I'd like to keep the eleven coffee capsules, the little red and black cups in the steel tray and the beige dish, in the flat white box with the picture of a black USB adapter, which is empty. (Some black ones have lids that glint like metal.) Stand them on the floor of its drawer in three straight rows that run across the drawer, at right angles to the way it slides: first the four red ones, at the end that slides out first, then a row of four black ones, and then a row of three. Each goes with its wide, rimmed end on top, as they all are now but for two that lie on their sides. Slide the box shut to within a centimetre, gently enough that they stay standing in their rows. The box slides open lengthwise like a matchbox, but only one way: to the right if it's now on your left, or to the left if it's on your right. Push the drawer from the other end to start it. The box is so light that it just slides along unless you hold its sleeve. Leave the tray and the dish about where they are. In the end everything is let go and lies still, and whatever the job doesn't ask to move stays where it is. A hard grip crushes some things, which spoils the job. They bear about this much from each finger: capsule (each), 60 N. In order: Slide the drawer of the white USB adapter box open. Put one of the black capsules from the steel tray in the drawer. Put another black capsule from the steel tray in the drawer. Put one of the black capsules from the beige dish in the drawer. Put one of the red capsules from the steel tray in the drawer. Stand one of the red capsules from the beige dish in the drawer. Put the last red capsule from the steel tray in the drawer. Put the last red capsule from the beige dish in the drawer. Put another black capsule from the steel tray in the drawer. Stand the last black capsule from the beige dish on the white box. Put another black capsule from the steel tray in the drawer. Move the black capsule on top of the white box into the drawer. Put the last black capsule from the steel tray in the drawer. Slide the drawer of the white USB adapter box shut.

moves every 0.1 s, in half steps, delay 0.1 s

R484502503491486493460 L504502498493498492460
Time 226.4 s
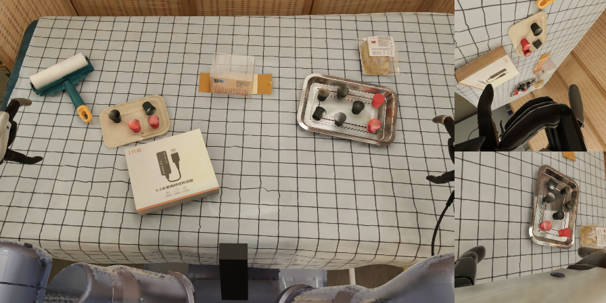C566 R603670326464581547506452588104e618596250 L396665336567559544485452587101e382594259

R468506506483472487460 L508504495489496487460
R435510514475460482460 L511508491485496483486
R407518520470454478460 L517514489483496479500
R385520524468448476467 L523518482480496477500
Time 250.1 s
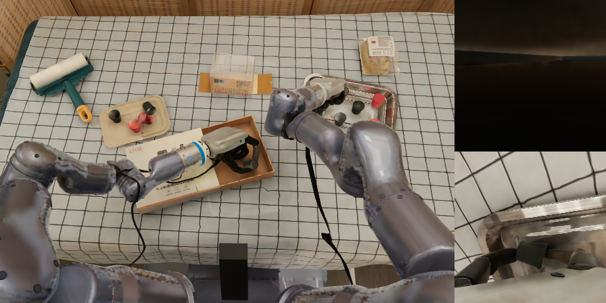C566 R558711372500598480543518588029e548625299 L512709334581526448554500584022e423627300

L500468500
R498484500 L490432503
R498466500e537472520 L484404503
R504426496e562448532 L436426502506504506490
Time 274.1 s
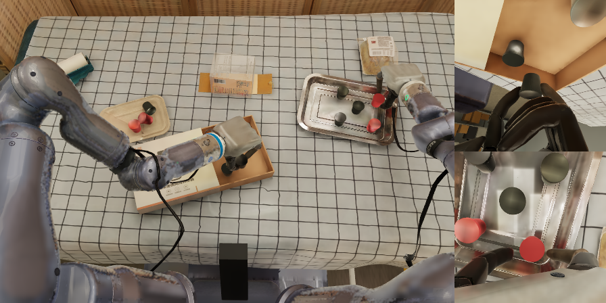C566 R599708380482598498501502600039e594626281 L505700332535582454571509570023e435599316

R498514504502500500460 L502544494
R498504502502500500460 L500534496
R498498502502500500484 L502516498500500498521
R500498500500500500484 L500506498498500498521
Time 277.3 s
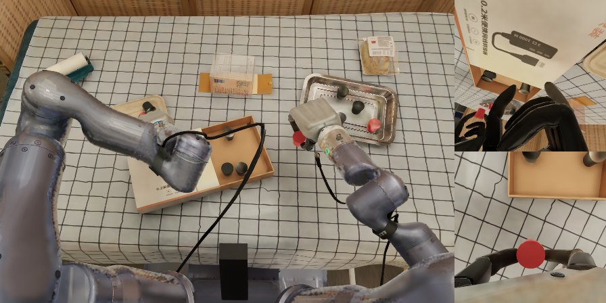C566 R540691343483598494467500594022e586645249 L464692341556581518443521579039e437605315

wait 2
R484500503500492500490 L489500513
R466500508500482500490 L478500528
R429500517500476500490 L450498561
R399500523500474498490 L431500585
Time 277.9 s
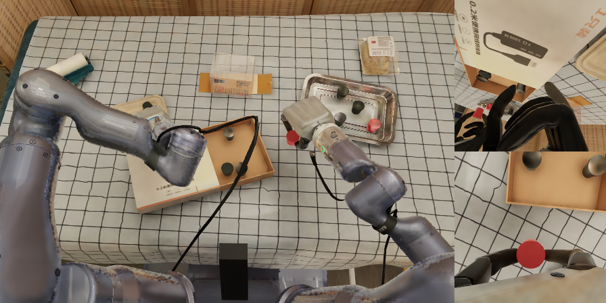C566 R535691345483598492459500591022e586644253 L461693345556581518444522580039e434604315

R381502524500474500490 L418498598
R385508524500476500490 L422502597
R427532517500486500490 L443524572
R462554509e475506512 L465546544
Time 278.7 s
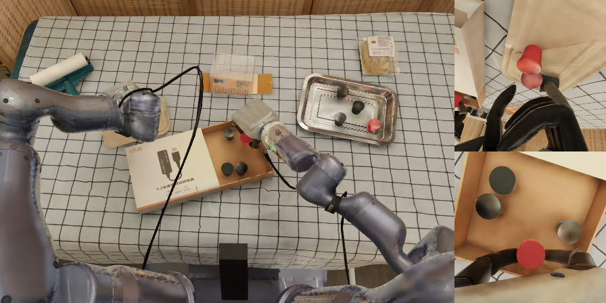C566 R510705350486598490443501582022e575647266 L442705368555581519443521579039e425606312

R500514502500500502524 L502518500500500500460
R502504502500500500524 L502506498500500500460
R500500500500500500515 L500500500500500500482
L500500500500500500482
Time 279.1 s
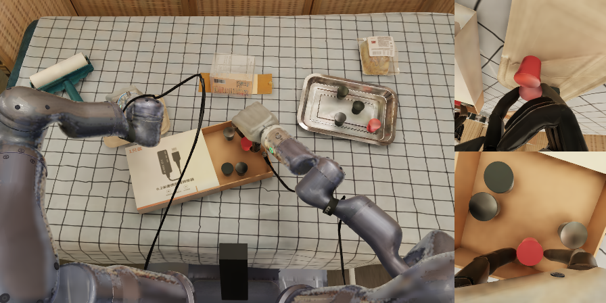C566 R510708350485598489443500582032e574648265 L442708368556581518443521579023e427609312

L500500500500500500482
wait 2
R502486500 L504484502
R502472500 L508470503
R502444504 L512430501
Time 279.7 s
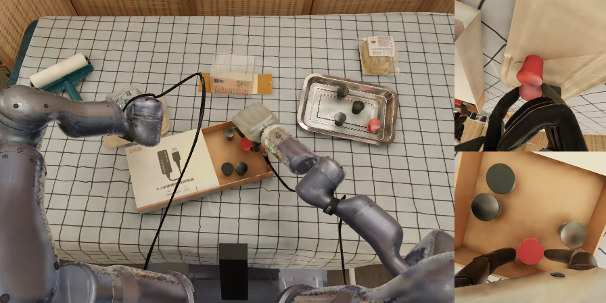C566 R510706350485598489443500582033e575647265 L443707368556581518443521579023e426607312

R506424504 L511402491
R545434517500504502510 L513426487506518504490
R588458528498508504510 L517464481513536507490
R617484536496514504506 L520490471515550511490
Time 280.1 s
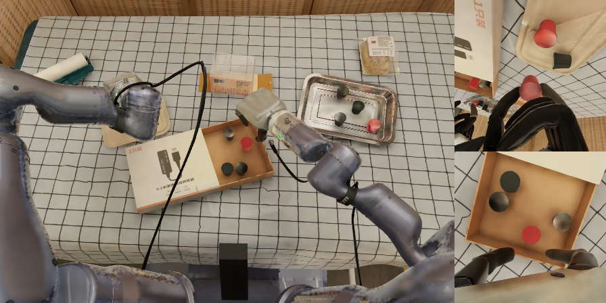C566 R515694352484598489444500583038e581643268 L447692366556581515450518585023e422598313

R615496538497516508500 L520492475517556513490
R617502538497520510500 L522496472519564513490
R619502540497522510500 L524498472519570513490e448506471
R617502538497522512500e555438508 L524500470521576515490e444504466
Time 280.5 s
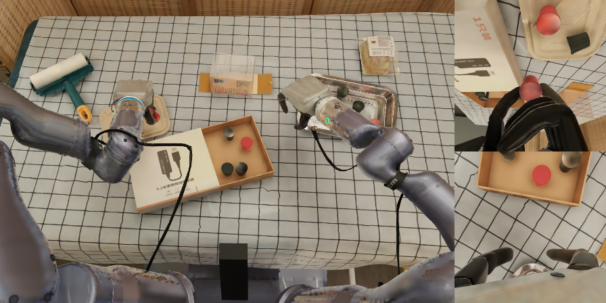C566 R542693360475596489457500590039e596632269 L452691359551586500497502600023e414597309

R617502538497522512500e551430517 L524498470523580515490
R619502538497518508500 L524500468521584515490
R615500538495520510500 L524500468523584516490
R609498539497520510500 L520500469525586518490
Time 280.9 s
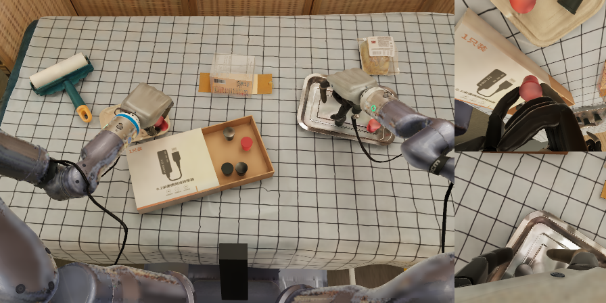C566 R566694368465593489472500596039e604617274 L458691353539591488553488584023e406596304

R603498535499518508500 L520500469523586518490
R574498525498512504500 L514502473523584520490
R549498517500508502500 L518500477525584518490
R517498509 L519498481525582514490
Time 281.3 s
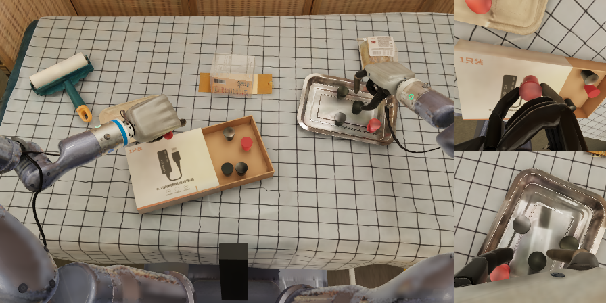C566 R581694372459591492482501598039e605606282 L461691349521597485589487544023e405594303

R506500504 L519498481521578515490
L515500483519570513490
L513498487519564511490
L511500487515556509490
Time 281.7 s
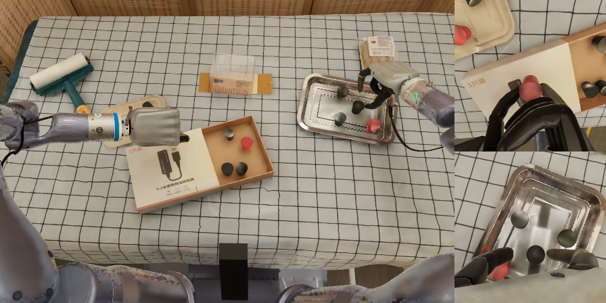C566 R582694373458591492483500599039e604605283 L463691346505600494599494491023e412597308

L509500491513548507490
L507500491506526504490
L506500494500508502490
hold
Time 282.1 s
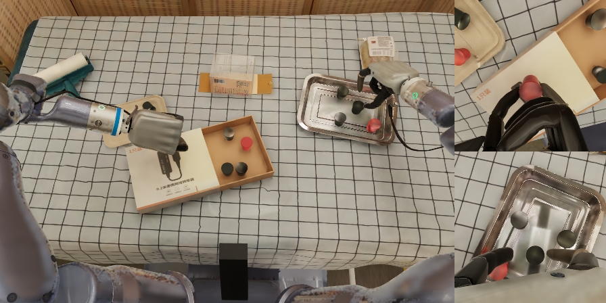C566 R582694373458590493483500599039e604605283 L464691344500600500594500465023e418601310

hold
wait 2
R509500487490506499500 L514500499
R520500477480510497500 L528500498500504500490
R543504457476512496500 L562498498
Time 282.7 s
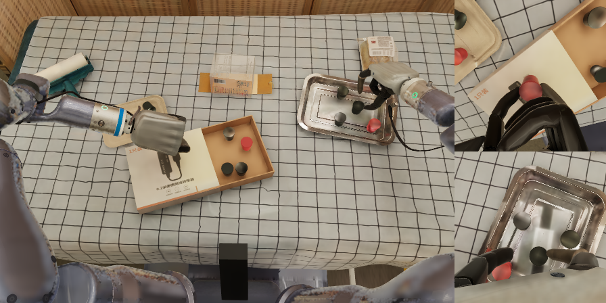C566 R583694372457590489486505599039e604603283 L466691344499600499593500464022e419600311

R558512440478512493500 L592498494500506498490
R547536453486508495500 L612496495500508498490
R526554474494502498500 L618498494502506500490
R507562487 L624500492502506500490
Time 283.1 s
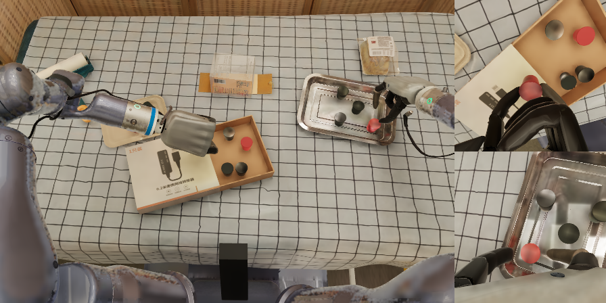C566 R592701362458589481493518598039e604599285 L488691343500600500592500460022e430597315

R500558494 L622500492500506500490
R496542498 L604512491
R498532498 L586526492500504498490
R502516500502500500460 L546546495
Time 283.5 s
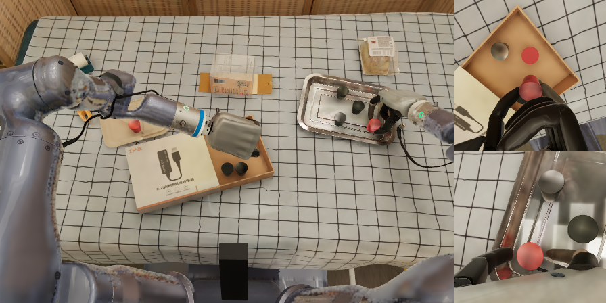C566 R592709362458589480493518598039e602606286 L507692342500600500590500457022e440599317

R500506500500500498460 L520558497
R500500500500500500482 L502560496
R500500500500500500483 L501552492
R502500500500500500483 L501538492
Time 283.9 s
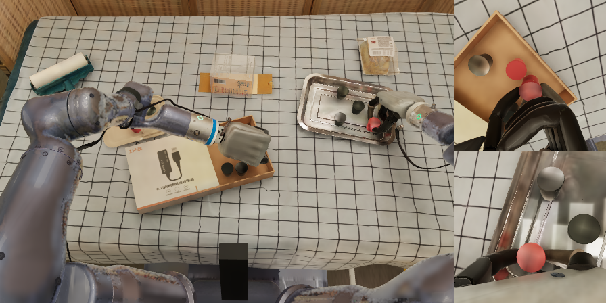C566 R592711362458589481492518598023e601608286 L511703342500600500590500457022e445611314

L501530492
R502484498 L502514496500500500522
R500468500 L502504496500500500522
R498428500 L502500500500500500516
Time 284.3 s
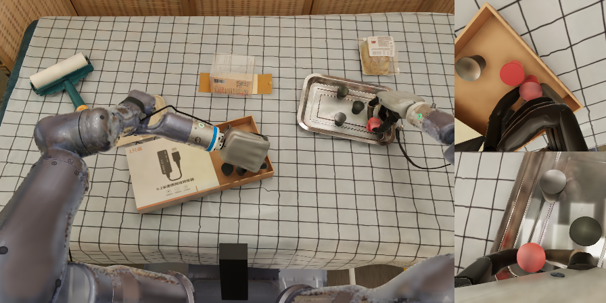C566 R591709361459589480492518598023e602606285 L511708341500600500590500457027e446618311

R494400496 L502498502500500500505
R451420481502486500490
R409458460500470500490
R382484448498456504490 L500486500
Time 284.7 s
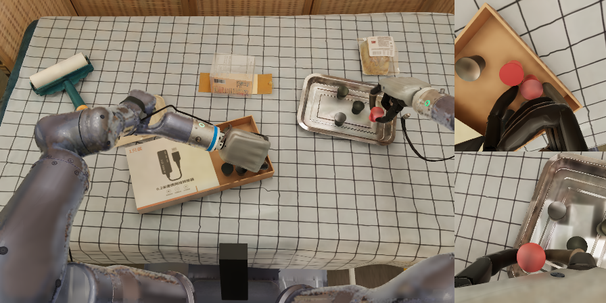C566 R584694358461589477484518597023e608594281 L511708341500600500590500457032e446616311

R388488449500446500490 L500470500
R386494447500438500490 L497438508
R382494448500434500490 L493414511
R390494449502436500490 L450430531496484494510e443436514
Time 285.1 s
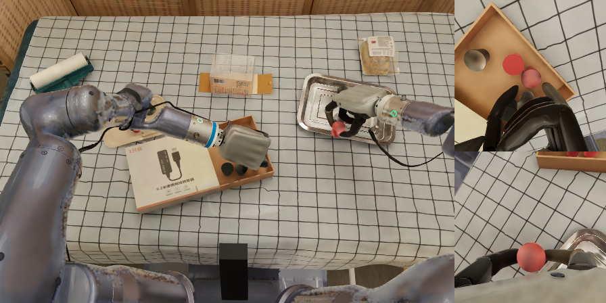C566 R557692346475589462443518580023e603588288 L511697341500600499590500456032e442607315

R395496451500440500490 L409458546489472491510e420478497
R423498463500448500490 L381488548479458489507
R450498477500454500490 L385496548475450486500
R483502491500476498490 L381502550473444484500
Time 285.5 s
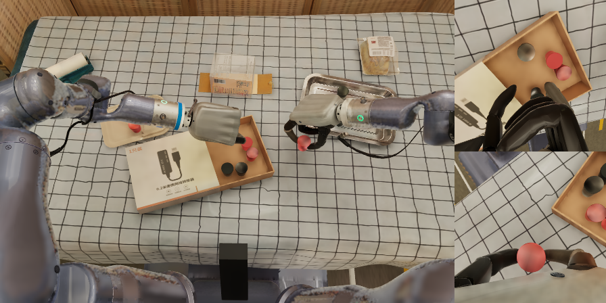C566 R541691339488589456419517556023e595586296 L493692349508599489597490479039e430602314

R494500496500492500490 L383500550471440482500
L383500550471436482500
L383498552471434482500
L381500552469434482500
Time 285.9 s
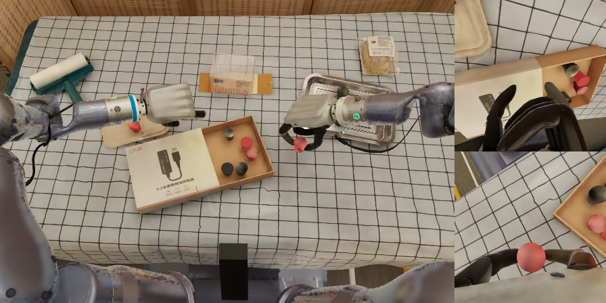C566 R540691339492589455415517550023e592586298 L469692359529592475594478526039e416606308

L379500550471436482500
L385502548473440486500
L393502547475444486500
L424500535479454487500
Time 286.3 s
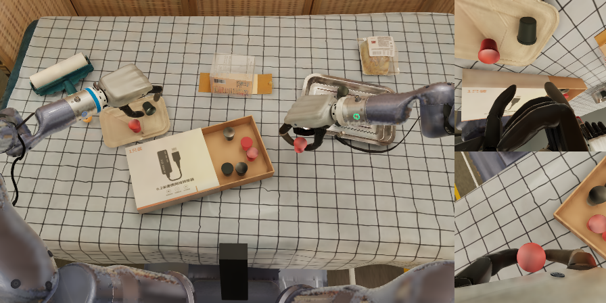C566 R540691338492589455415517550023e592586298 L445693369552581474569478569039e408606303

L449500521481460491500
L479498509490478495500
L490498505498494498500
hold
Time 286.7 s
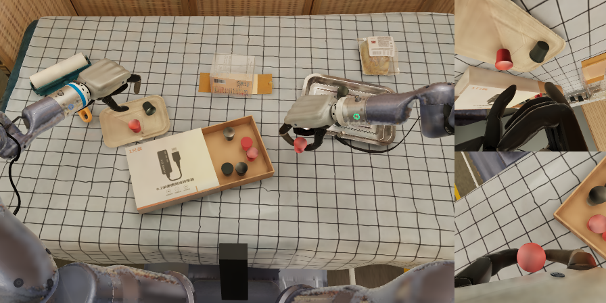C566 R540691338492589455415517550023e592586298 L436692373562575479550483585039e405604301

hold
hold
hold
R486500497 L502500498500480498500
R470500494500496500490 L502500498500460498500
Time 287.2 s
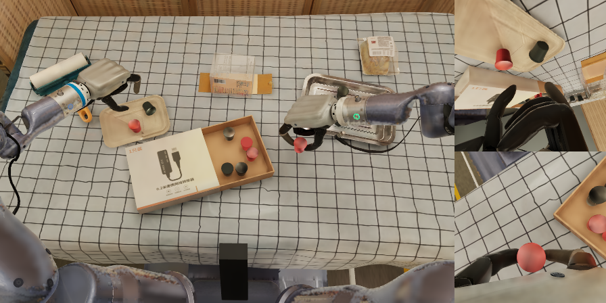C566 R539691338492589455415517550023e591586298 L436693373562576481548482586039e404604301

R429498489500494500490 L498498496497440492500
R403500482502494500490 L496496496499428490500
R394508479 L497498490497420488500
R407520482500498500490 L499498490499416486500
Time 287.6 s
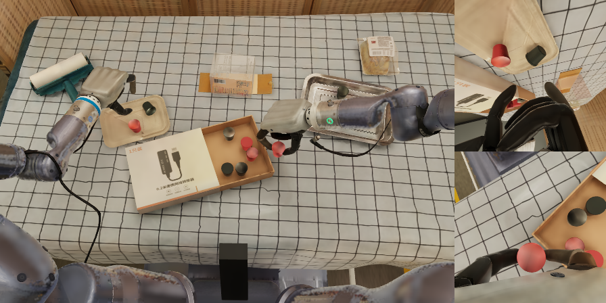C566 R524691335494589455413517546023e588588300 L436693372565575509509480598039e401604297

R445542490 L501502486501416488500
R478560495 L503502482499416490500
R500564502 L505504480499422492500
R500556498 L505506480502428494500
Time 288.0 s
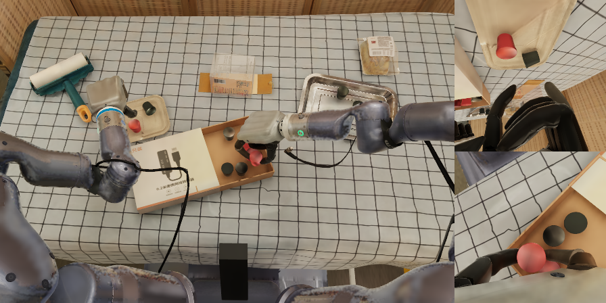C566 R515702334494589455413517546023e584598302 L436693369550571550445481582039e416619301

R500540498 L505510478500438496500
R500530498 L507512480500448496500
R500514500500500500523 L505534482500474498500
R502506498500500500523 L507554480
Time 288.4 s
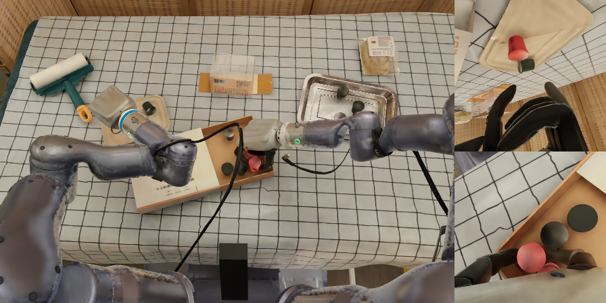C566 R514708333494589455413517546023e582604302 L436695365532569565421482558039e432628302

R500500500500500500514 L501560488
R500500502 L502556496
L504542500
L506532500
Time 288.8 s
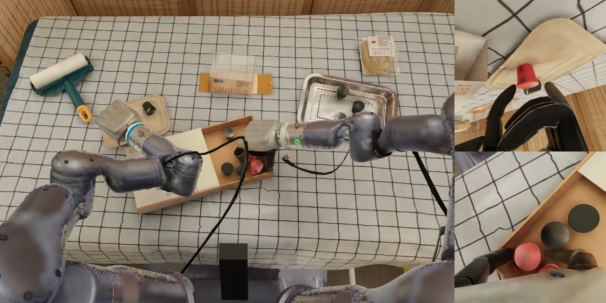C566 R514709333494589455413517546033e582604302 L436706363531570565420482557039e437633299

R496488500 L504516502500500498460e515496507
R494474502 L504506500500500498460e509490511
R497446508 L500498502500500502482
R503428508 L500498502500500500482
